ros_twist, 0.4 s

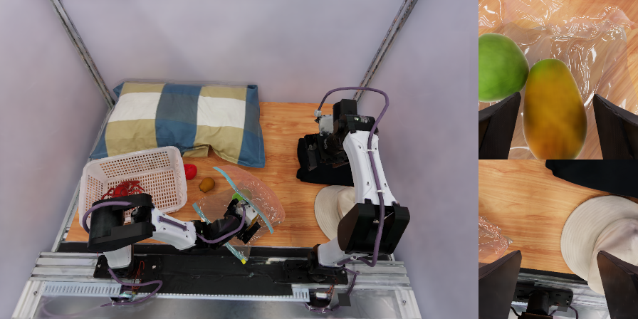R 298 -318 207, 32 7 -95, 17 -98 -1, 81. L 167 -83 51, 63 -65 -42, -74 -67 -6, 75. Camera -149 -38 919, 54 -1 -84, 2 -100 2

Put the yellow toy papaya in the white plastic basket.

right_twist: {linear: {x: 0.000, y: 0.000, z: 0.000}, angular: {x: 0.00, y: 0.00, z: 0.00}}
right_gripper: {position: 0.080}
left_twist: {linear: {x: 0.007, y: -0.006, z: -0.014}, angular: {x: 0.03, y: 0.05, z: 0.00}}
left_gripper: {position: 0.072}
